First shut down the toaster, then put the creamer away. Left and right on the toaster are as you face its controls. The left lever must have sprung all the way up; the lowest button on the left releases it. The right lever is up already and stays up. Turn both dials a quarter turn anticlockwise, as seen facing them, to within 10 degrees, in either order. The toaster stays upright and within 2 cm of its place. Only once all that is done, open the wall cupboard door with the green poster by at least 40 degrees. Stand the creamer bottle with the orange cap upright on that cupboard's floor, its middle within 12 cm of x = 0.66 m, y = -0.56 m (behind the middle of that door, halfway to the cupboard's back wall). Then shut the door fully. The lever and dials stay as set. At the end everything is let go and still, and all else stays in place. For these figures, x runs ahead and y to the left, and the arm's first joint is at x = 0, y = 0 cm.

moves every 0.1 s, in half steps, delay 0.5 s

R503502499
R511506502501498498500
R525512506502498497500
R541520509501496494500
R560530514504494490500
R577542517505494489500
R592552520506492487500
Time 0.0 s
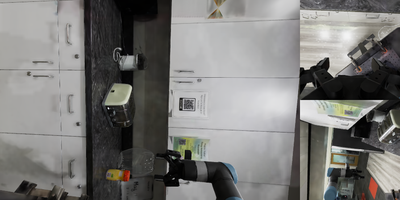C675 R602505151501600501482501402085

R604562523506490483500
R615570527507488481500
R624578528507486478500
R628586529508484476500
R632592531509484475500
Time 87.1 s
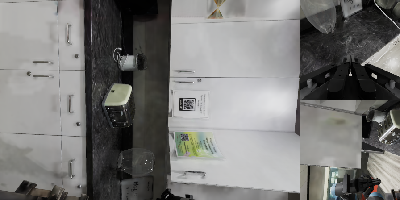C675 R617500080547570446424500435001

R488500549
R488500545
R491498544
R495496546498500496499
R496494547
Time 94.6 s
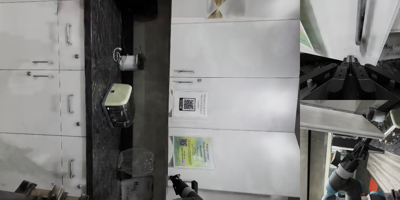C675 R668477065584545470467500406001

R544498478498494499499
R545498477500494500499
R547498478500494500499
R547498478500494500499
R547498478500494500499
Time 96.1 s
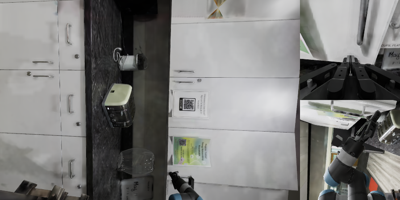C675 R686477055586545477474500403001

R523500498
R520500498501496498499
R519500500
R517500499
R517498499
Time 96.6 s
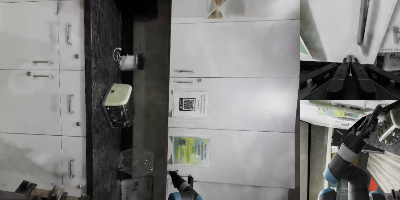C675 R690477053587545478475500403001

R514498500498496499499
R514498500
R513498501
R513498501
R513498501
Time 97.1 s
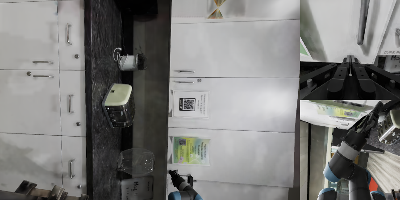C675 R692477052587545479476501403001

R513498501
R514498500
R514498500
R514498500
R513498501
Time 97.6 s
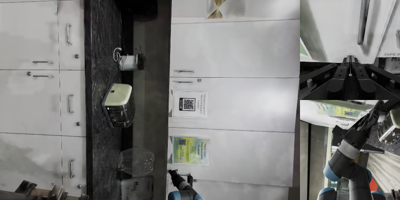C675 R693477052587545480477500403001

R512498500
R509498501
R508498503
R506498501
R505500503
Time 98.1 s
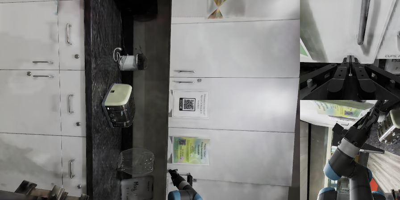C675 R694477052587545480477500403001

R505500503
R503500502
hold
hold
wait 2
R502500501
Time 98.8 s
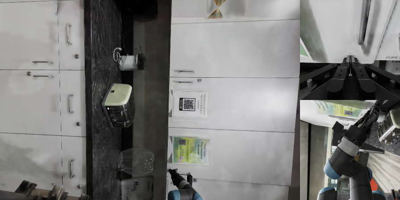C675 R696477052587544480478500403001

hold
R504500500
R506500499
R506500499
R506500499
R504500498
R504500498
R504500498
R500500500
hold
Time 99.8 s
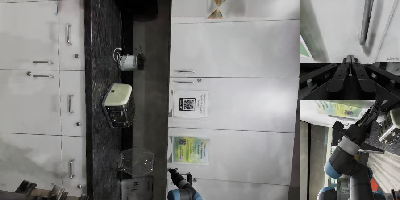C675 R696477052588544480478500402001

R497500501
hold
R494500501
R492500502
R490500501
R490500501
R477488502
R464480505
R434460511500500500540
R411444515500500500540
R388430520500500500540
R375422523500500500540
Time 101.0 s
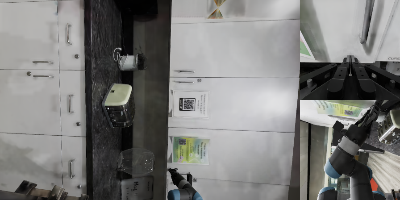C675 R696477052587544481478500402001

R382428523500502500540
R393436520500502500540
R423456513500502500540
R450474509500500500540
R472486504500500500531
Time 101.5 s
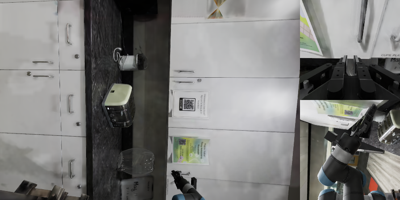C675 R687471054588544481479500402021

R483494501500500500518
R491498499500500500505
R492500497
R494500499
R497502498
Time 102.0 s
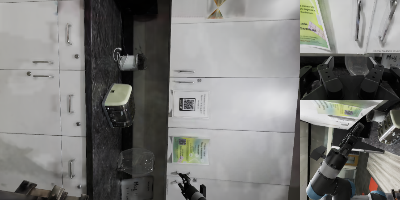C675 R673462057588544481478500402073

hold
hold
hold
hold
hold
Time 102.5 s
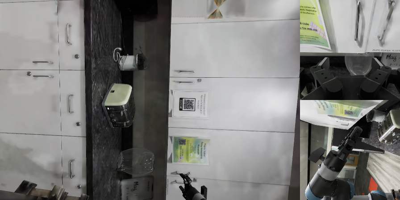C675 R672461057588544481479500402084

hold
hold
hold
hold
hold
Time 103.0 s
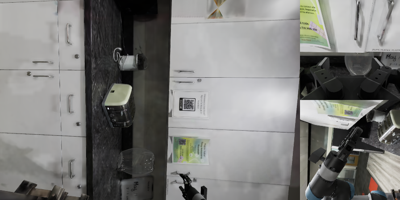C675 R671462057588544481479500402084

hold
hold
hold
hold
hold
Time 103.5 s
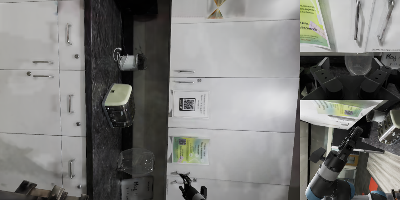C675 R672462057588544481479500402084

done
